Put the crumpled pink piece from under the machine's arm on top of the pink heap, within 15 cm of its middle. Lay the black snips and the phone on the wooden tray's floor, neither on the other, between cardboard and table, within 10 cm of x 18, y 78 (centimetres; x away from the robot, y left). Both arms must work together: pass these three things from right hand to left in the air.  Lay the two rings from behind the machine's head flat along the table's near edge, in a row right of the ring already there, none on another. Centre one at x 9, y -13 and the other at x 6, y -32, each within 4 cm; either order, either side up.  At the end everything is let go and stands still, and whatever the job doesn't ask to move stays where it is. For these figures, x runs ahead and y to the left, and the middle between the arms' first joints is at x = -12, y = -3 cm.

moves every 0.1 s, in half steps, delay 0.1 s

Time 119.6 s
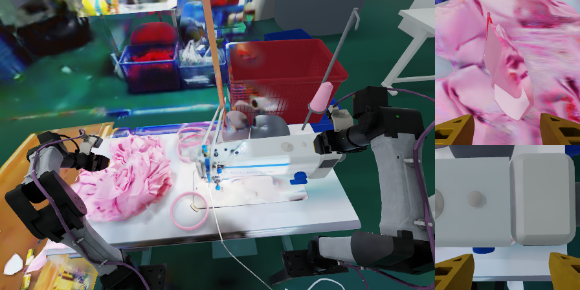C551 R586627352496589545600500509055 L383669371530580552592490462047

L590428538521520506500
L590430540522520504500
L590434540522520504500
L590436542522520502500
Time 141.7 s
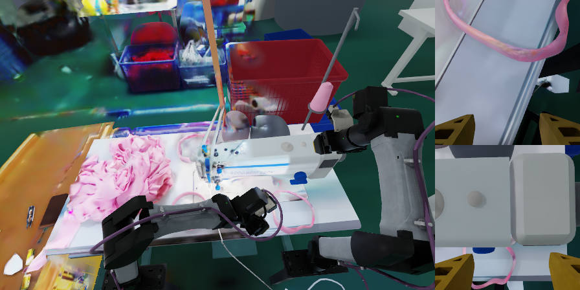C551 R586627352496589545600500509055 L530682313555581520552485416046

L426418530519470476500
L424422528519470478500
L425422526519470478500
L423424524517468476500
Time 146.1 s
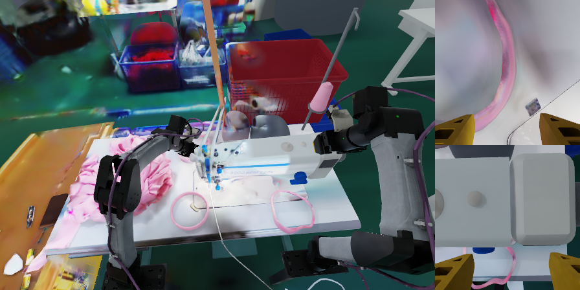C551 R586627352496589545600500509055 L471682388537586535588480456046

L506478521503490508500
L502476516505492509500
L498474514505492507500
L497474512507494507500
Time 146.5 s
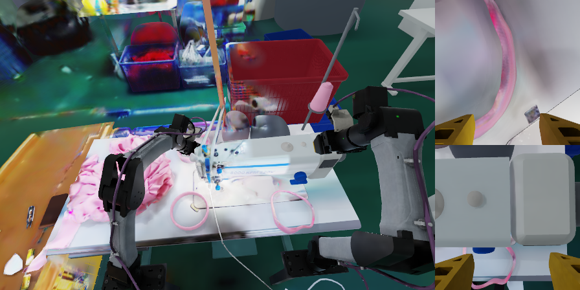C551 R586627352496589545600500509055 L472683389535587535589481459046

L497472512508494505500
L499472512508496505500
L499472512508496505500
L501472512508496505500
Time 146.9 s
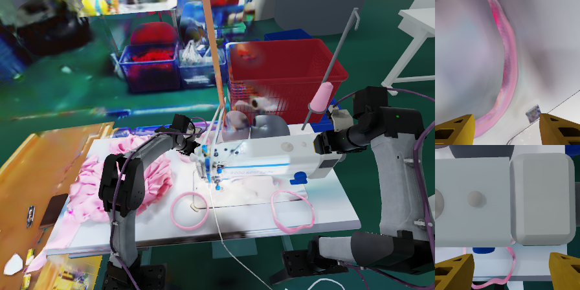C551 R586627352496589545600500509055 L472682390534587537590482460046

L499478508506498503500
L498486504
L498490500
L498490500
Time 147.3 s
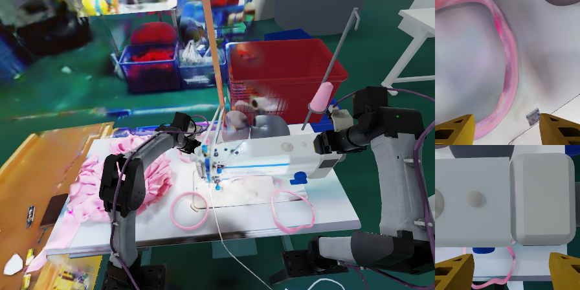C551 R586627352496589545600500509055 L472681391532587538590484460046

L500490502
L500490502
L500490502
L500490502
L500490502
L500490502
L502490502
L502490502
L502492500
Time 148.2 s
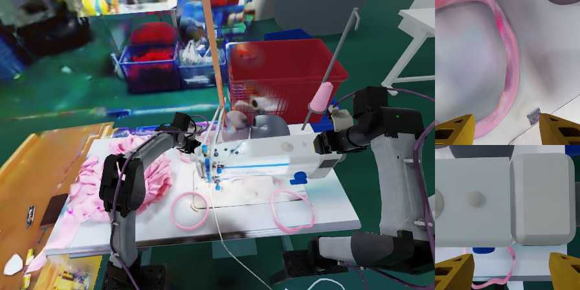C551 R586627352496589545600500509055 L472681391532587538590484460046

L502492500
L502494500
L500496500
hold
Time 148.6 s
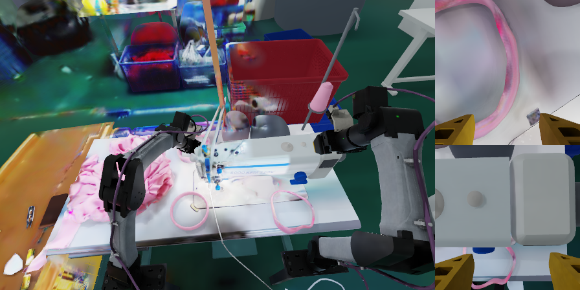C551 R586627352496589545600500509055 L472680391532587538590484460046

hold
hold
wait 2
L513518508495506489500
L528534515490512479500
